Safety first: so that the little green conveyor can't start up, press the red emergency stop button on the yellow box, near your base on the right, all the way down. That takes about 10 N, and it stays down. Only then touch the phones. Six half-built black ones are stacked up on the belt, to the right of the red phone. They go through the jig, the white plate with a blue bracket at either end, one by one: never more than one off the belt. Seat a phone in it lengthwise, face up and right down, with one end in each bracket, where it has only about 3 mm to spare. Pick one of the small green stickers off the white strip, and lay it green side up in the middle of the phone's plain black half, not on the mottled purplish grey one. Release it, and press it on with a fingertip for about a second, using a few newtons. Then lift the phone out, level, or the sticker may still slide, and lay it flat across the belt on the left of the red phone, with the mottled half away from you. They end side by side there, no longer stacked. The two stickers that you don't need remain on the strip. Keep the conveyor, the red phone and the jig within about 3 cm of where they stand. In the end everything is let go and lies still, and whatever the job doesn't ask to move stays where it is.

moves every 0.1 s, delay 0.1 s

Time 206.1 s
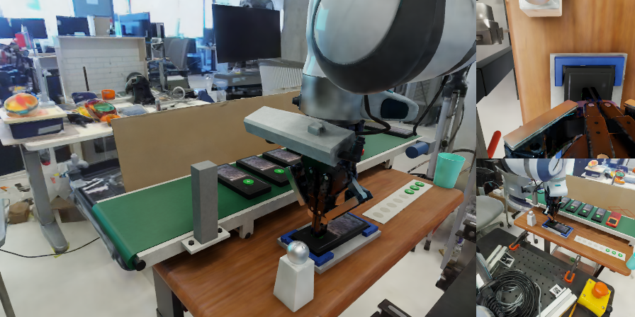C522 R532568345500600501439499580001e582416287

R506462500
R509469501
R518480507499502498540
R525487512499502498540
R526495514499502498540
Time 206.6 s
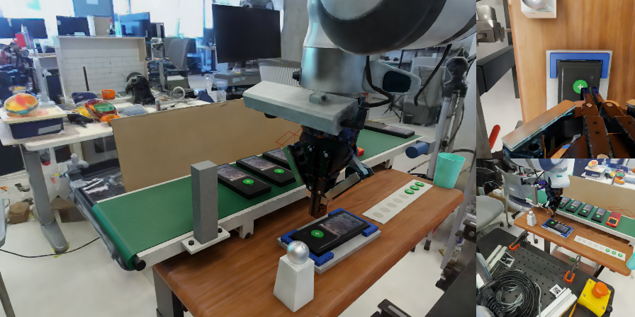C522 R533562346499600501440499580013e585413285

R525499514499500499540
R518504510500499499540
R511508507500499499540
R505511504500500500535
R502513503500500500526
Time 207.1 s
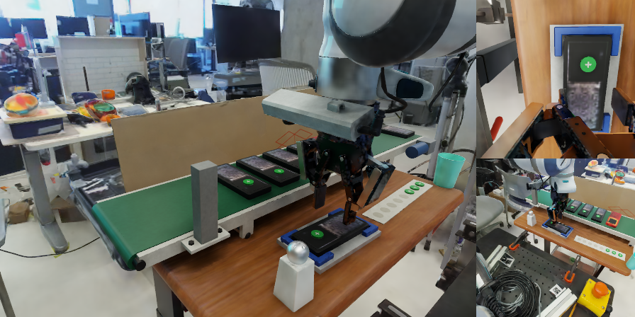C522 R539566349501600501440500580060e585414287

R501513503500500501516
R500512504500500501507
R499509505
R498506506
R497502507
